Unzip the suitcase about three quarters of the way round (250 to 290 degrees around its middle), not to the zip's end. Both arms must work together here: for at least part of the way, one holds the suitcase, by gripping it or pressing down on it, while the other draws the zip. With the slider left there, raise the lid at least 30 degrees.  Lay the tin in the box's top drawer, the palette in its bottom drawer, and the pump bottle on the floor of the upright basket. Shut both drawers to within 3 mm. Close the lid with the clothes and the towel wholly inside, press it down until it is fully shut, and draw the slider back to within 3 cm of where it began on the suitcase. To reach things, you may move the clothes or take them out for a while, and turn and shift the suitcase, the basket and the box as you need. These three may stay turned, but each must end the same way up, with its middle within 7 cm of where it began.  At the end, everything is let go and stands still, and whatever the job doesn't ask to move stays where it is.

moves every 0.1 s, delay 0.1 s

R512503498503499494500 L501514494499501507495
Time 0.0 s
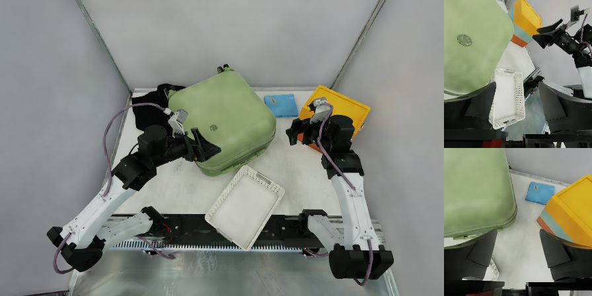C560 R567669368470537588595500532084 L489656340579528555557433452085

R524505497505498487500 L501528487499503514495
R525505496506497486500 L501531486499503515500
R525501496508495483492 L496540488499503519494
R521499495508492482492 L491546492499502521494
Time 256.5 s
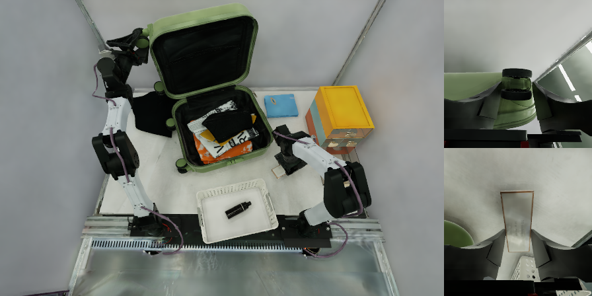C560 R566726351533593515545499411048 L424624440529469591482405473059

R519477503507514497490 L519501457491517513490
R523474504508517497490 L520503452491517514490
R527470504510519497490 L522505445492515514490
R526471503510517497490 L521505449494514513490
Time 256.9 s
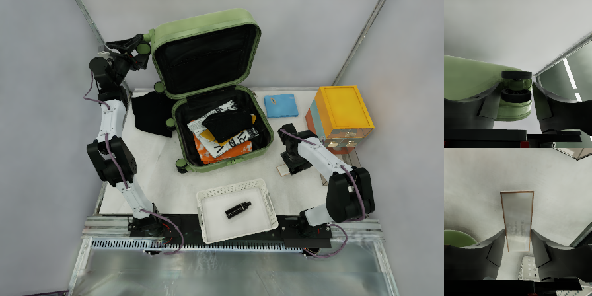C560 R572722351536592514533501405048 L428624431540478589483403484060

R527471503510518496490 L521507448496512513490
R527472503510519496490 L521509448497510513490
R525475504509517496490 L519509452499508513490
R529476505509516496490 L520512450499508513490
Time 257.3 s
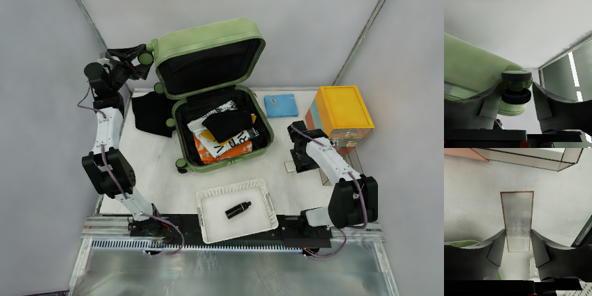C560 R580717351541590513515507401048 L432626418548486587484402493060

R532476506508514497490 L519513451500508513490
R529478507507511497490 L518513455501508513490
R535480509506507497490 L518515454501508514490
R538483510505502497490 L517517455502507514490
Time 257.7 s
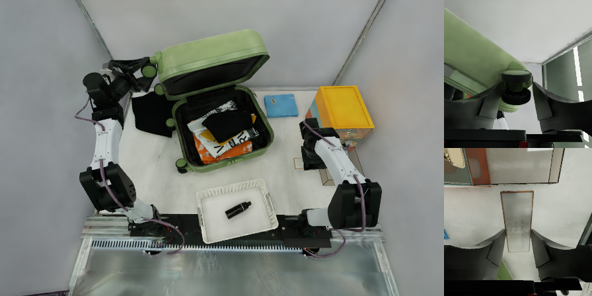C560 R588713351543590510500511401048 L436630406552492585486401499060

R538485509504500497490 L516516458502507513490
R539486512505497498490 L516518457502507513490
R539486515506494498490 L515519459502507513490
R538487516506494499490 L514518461503506512490
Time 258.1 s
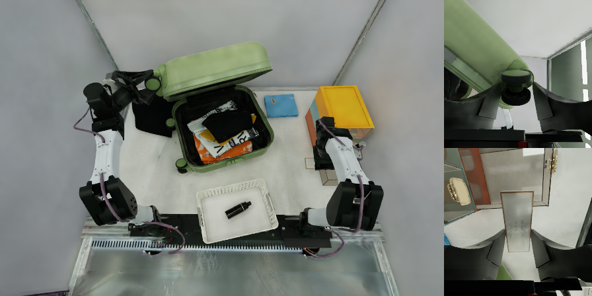C560 R600713350545589506495509401048 L439635395557497582489401504061

R539487517506494499490 L514521461502506512490
R539488519506493499490 L514522461503506512490
R538490520506493499490 L512520464503505511490
R538494520506494499490 L512523463503506511490
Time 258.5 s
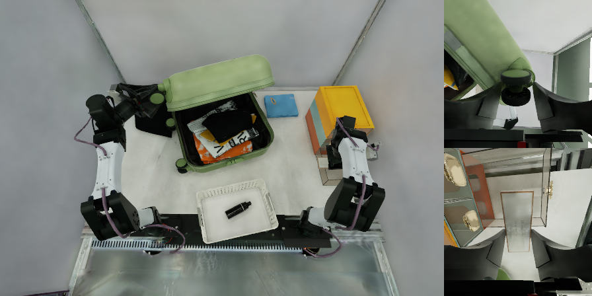C560 R613712349545589506494509401048 L443642385560502580493401508062

R536496520506493499490 L512525463502506511490
R531495520506494498490 L510521468503505511490
R522501520507494498490 L510523468503505510490
R513506521507494497490 L509525468504505510490
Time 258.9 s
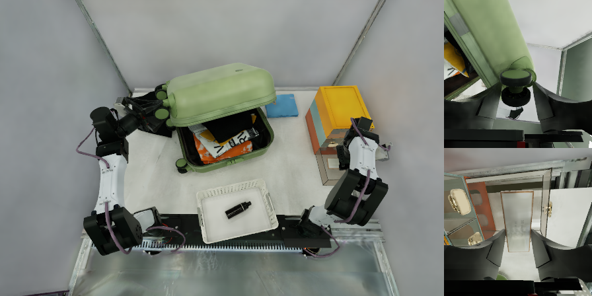C560 R624714350543590505495508400048 L447651375564509576497401514062

R508507520507495498490 L508522471505504510490
R505517515505496498490 L508524471506504511490
R503523512504497499490 L507524473507504512490
R503521510504498499490 L506520476508504512490
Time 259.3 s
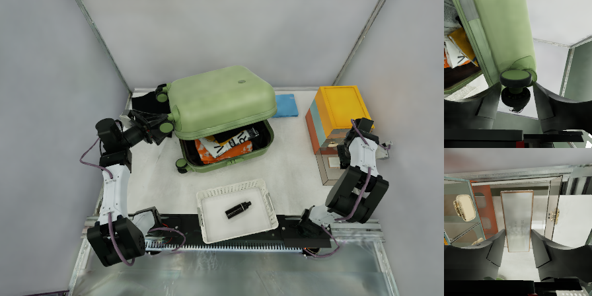C560 R625719352544589508498510401048 L449661366567514573499402519063

R503521511505498499490 L506522476508504512490
R504521512506498498490 L506524476508505512490
R504519512506498498490 L505521479509505512490
R503519511505498498490 L506524478509506511490
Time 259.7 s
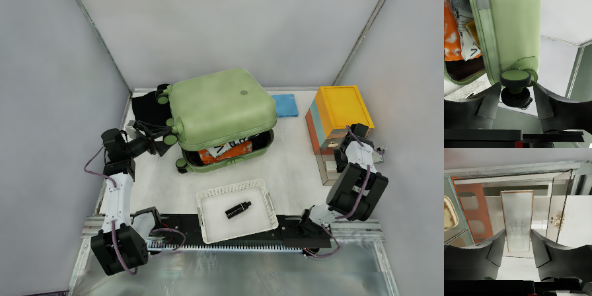C560 R624725351544590508498510401048 L451670361568519571503403523064

R503517511506498498490 L506525479509506511490
R503514510506498498490 L505521481510506511490
R502513508505498498490 L505519483510507511490
R502509508505498498490 L504514486511507510490
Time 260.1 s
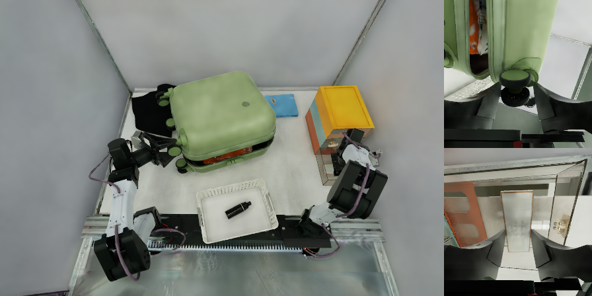C560 R624731351544589508498510401048 L452682356569524568507404527064

R501508507505498499490 L504512487512507510490
R501505507504498499490 L504506488512507508490
R502502508504498499490 L504506489511507508490
R502501508504498499490 L505509488509507507490
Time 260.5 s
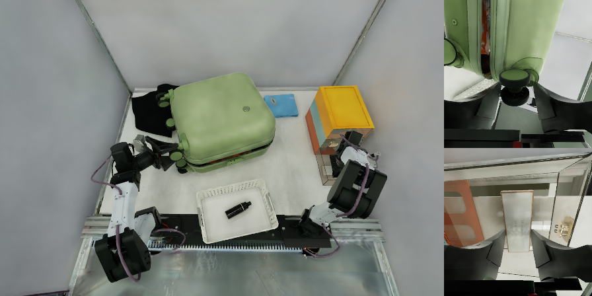C560 R624734350544589509498511401048 L452686354569526567511404525065

R502501508504498499490 L505512487508507507490
R502501508504498499490 L505512487506507506490
R502501508504499499490 L506514486505507506490
R502501507504499499490 L506515486504507505490
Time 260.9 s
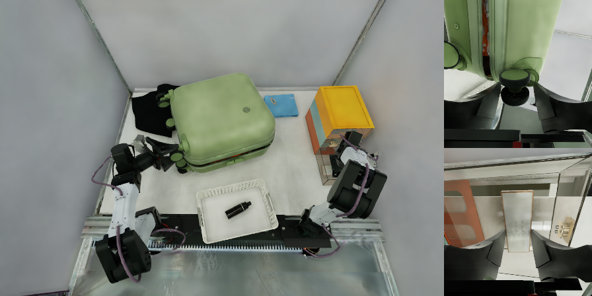C560 R624734351544589511499512401048 L452688354569525568513403522065

R502500505 L506518486504507505490
R502500503 L506519485503507505490
L506517486502507505490
L506514486502507505490
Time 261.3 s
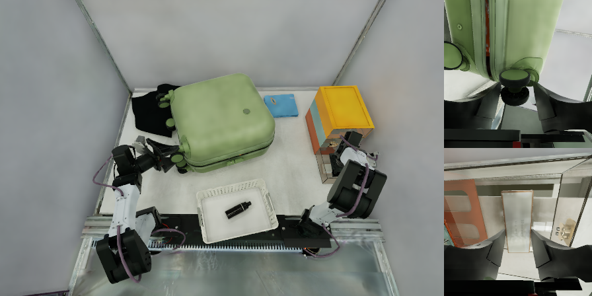C560 R624734353544589514500516401048 L453690353569525568514403521065

L506510487503507505490
L505509488503507504490
L505509488503507504490
L505509488502507504490
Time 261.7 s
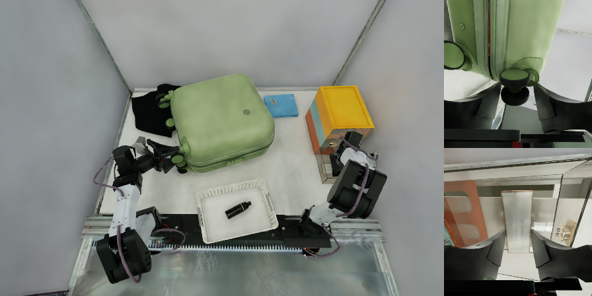C560 R624734353545588514500516401048 L453691353569525568515403521065

L506509488502507504490
L506508488502507504490
L506508488502506504490
L505508489502506504490
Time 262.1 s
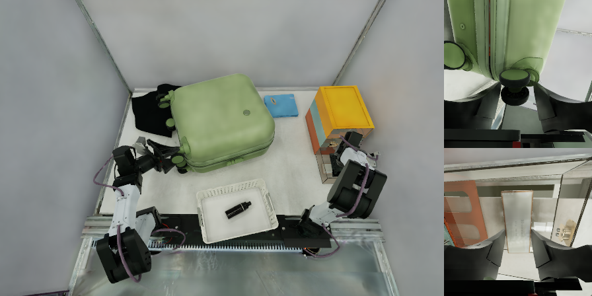C560 R624734353545588514500516401048 L453691353569525567515403521065

L505508489502506504490
L504508489502506504490
L504508489502506504490
L504508489502506504490
L505507489502506503490
R499500499499500500516 L504503494502503502490
R499500499499500500516 L502499500500500500490
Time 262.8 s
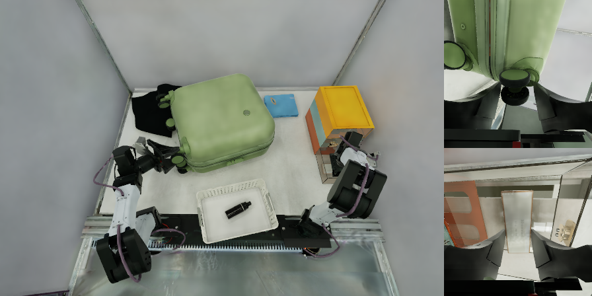C560 R624734353545588514500516401048 L453691353569526567515403521065

R499500499499500500516 L502499500500500500517
L501499500501500500517
L501499500501500500517
hold
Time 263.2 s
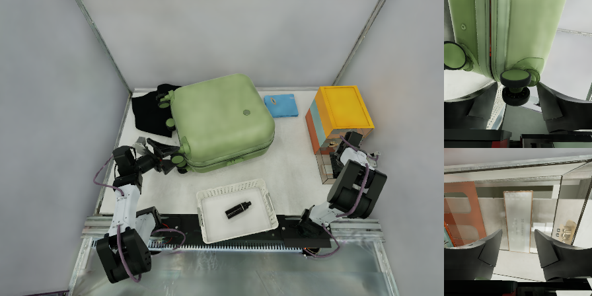C560 R625734352545588513500515401063 L452691353569525568515403520080

hold
L502501498
L502502498
R497485497 L490503497
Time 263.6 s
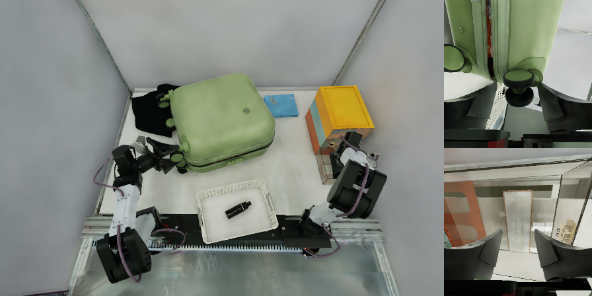C560 R624734352545588513499514401063 L452690354569524568516403518081

R495470494 L479504496
R493456491 L470505494
R496458496 L475503495
R501459501502497499500 L474491501502503504500
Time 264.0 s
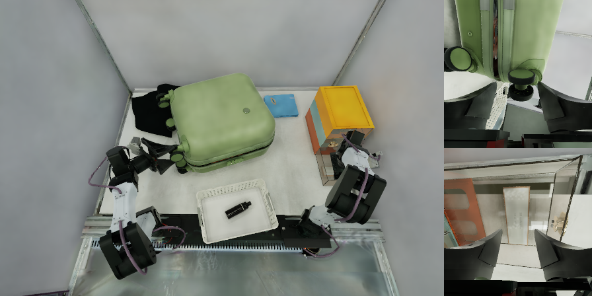C560 R623728349545589512500513401063 L446691354567525570514403521082

R503463502500494500500 L473476506507504509500
R505469502499486499500 L477462513511504516500
R505474502500479498500 L486454515514504519500
R502484500501481499500 L499465507511505514500
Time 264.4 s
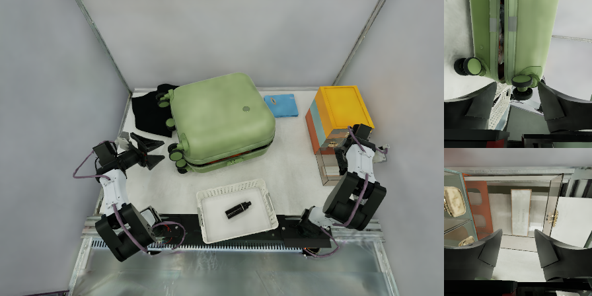C560 R624719349545588513506512401063 L437686358565529571523404518082

R500488497501478499500 L509473508508505516500
R498491494501475498500 L515477511507505519500
R498493489501471498500 L521471516508506523500
R497496486501468497500 L522466519511505526500
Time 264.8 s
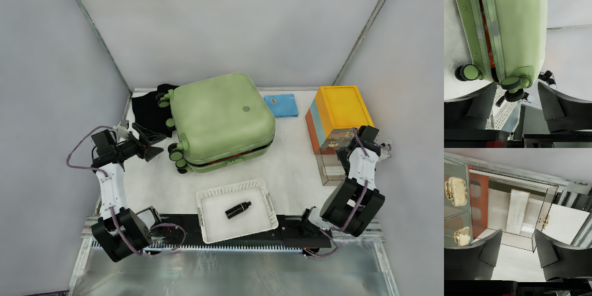C560 R625716346544588519524509403063 L441678360565533568539408507082

R498497489502466497474 L520469520511504526500
R498497491503465497474 L520474520509502527500
R499497492503465497475 L521479519508502527500
R499497493504464496492 L522482518508503527500
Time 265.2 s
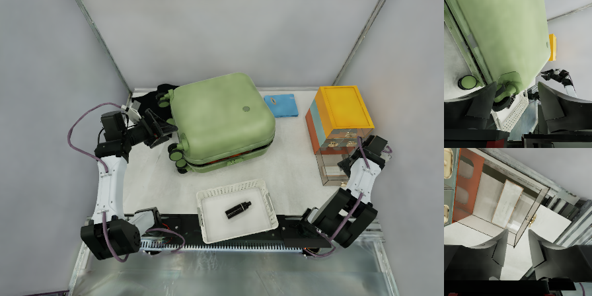C560 R624715337537589528551506414036 L452668366562542566562422491082

R499497493504464496489 L521486515507505527495
R498497492503463496493 L520490514506507526495
R497496492503463496490 L520493513505508526492
R495498490502463497493 L521495512505509526495
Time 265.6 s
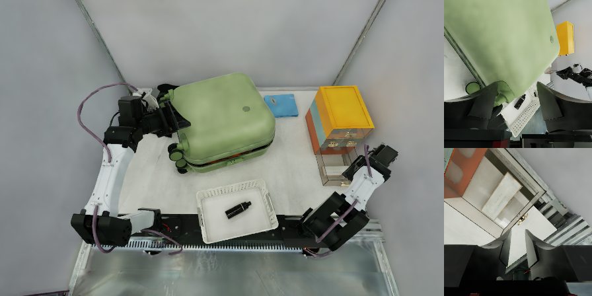C560 R626715332532588536571503429025 L462665369558551563575437481078

R496499491502463497489 L522496512505510526493
R497500493502463498493 L522495511505511526500
R503506497503466498492 L521495511506511526493
R508512501504469499500 L521495510506512526495
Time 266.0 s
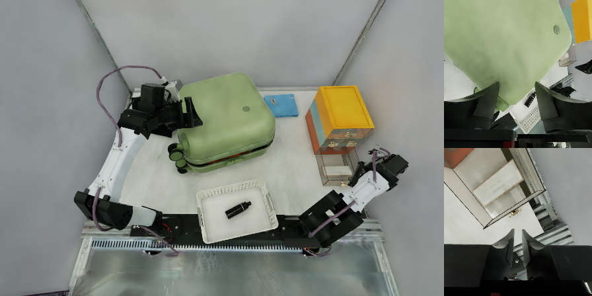C560 R627715326523588541588500452013 L472665372553563557584457468070

R509523510506477499500 L518496508505511524493
R507531518508484499500 L515496507505510522500
R504534523509489498500 L510497506504508519500
R503522536516490496500 L514496508504509520495
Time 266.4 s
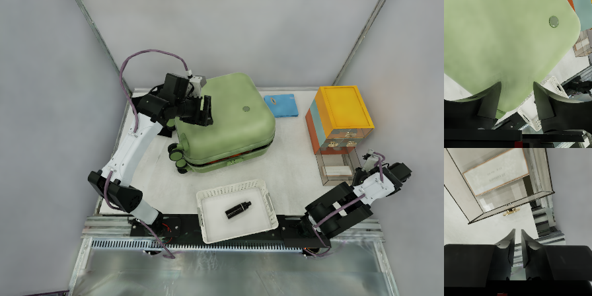C560 R628724324513590542595502468010 L482664374547571552586476455064

R503506550523490494500 L522495512504510522500
R504494563529488493500 L525498516504509520495
R504489568532488494500 L523504515503507517500
R505487568534489496500 L507514508501503512500
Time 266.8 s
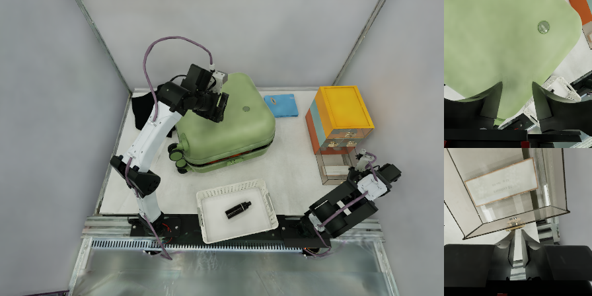C560 R628730332512584552597501476010 L492663378541577550583492445059

R504485569535489497500 L497515505501501508500
R503482569535488496500 L492513500502500504500
R502479570535487496500 L493507501504499501500
R500478568535487495500 L494498501507499498500
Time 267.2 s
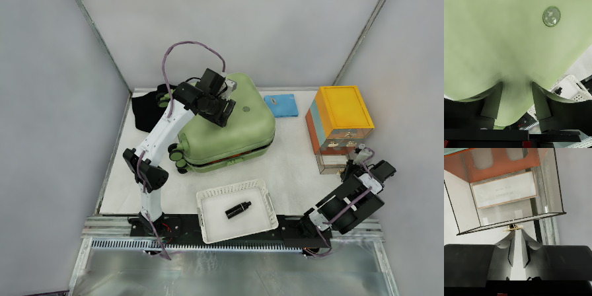C560 R629731347510570570598504482010 L494672378533583545582498443058

R498478564535487495500 L494502500506499498500
R497478549529489495500 L495502501504499499500
R495482543527489495500 L495502502
R493484538525490495500 L495501502
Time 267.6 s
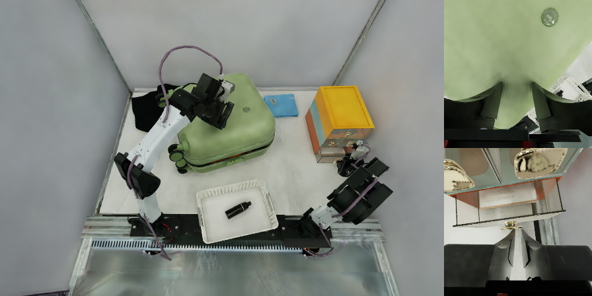C560 R630731360507554584599505489010 L493673378536579549582499442058

R491487532522490496500 L495502502
R490489527517491497500 L495502502
R492487523515492496500 L495502502
R492486520512493496500 L495501502
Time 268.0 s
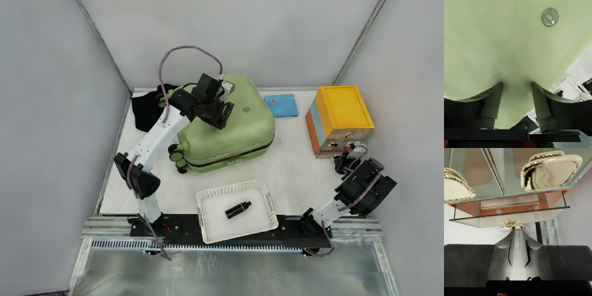C560 R629734366505544589600504492010 L493673378536579550582499442058

R491487519510493497500 L496501501
R492486518509494498500 L497501500
R493486518508494498500 L498501500
R494487519508495498500 L497501500
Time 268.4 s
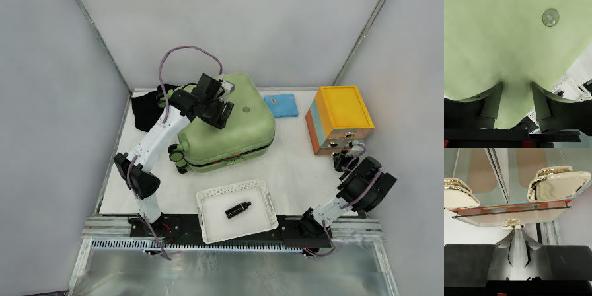C560 R628734369504541591600503494010 L493673378536579550582499443058

R495487520507495498500 L498501500
R496486521507496498500 L498501500
R498485519507496498500 L498501499
R501483517508497497500 L498501499
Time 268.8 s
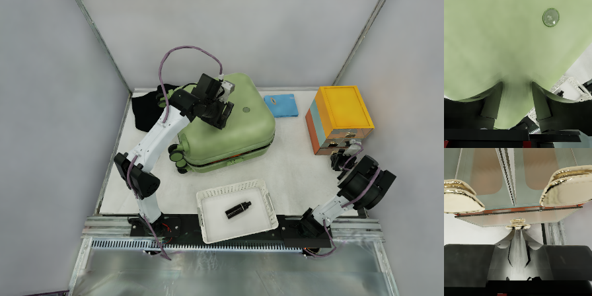C560 R626735370502542591600505496010 L493673378536579550582499443058

R503482516508497496500 L498501499
R502481515508497496500
R502482515508496496500
R502482514508496496500
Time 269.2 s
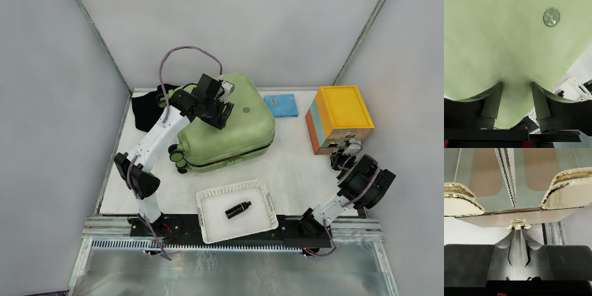C560 R626735371502542591600505495010 L493673378536579550582499443058

R502483513508496497500
R500485510507497497500
R499487508506497498500
R499487508505497498500
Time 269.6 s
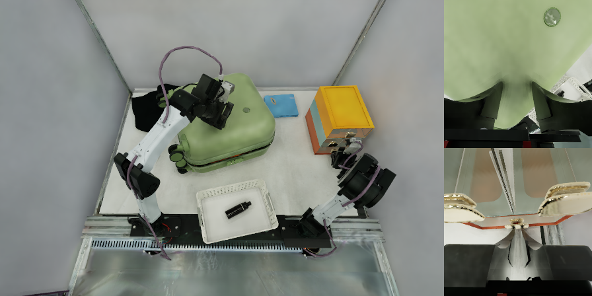C560 R627734373503540592600504495010 L493673378535579550582500443058

R499488507505497497500
R500488507505497497500
R501490506504498497500
R501493504502499498500
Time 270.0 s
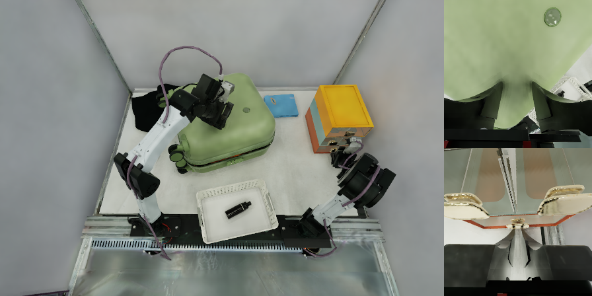C560 R626731374501536593600503498010 L493673378535579550582500443058

R501498501
R500502498
R500503497
R500503497
